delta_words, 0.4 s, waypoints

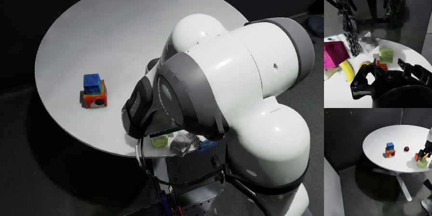R -10 950 518, -2 100 0, -96 -1 -27, 80. Camera 1025, 0 84 54, 100 0 0

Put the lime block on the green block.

R left 2 down 46 away 1 ccw 1 tipright 1 close 7
